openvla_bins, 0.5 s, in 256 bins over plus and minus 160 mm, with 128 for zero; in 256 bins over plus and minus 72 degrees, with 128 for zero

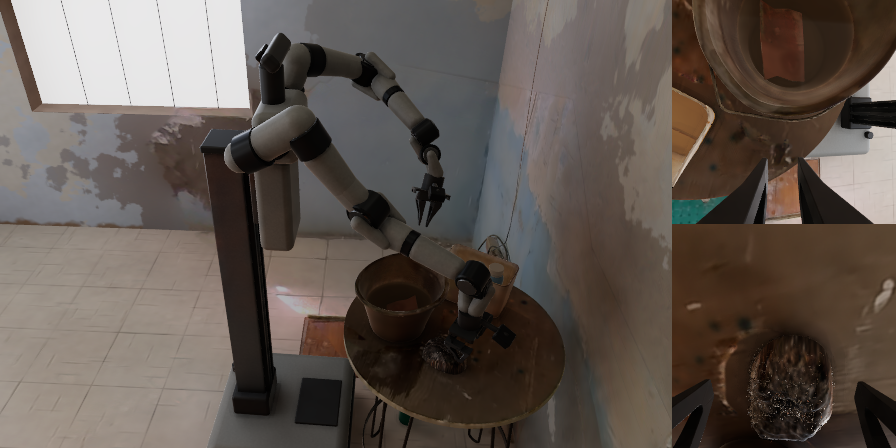R 331 308 1438, 9 79 61, -58 54 -61, 88. L 247 -5 1610, -21 97 15, -98 -21 -5, 19. Base. Camera 1150, 0 -83 -56

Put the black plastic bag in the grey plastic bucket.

112 143 150 129 127 129 254 128 128 128 128 128 128 58 128 128 128
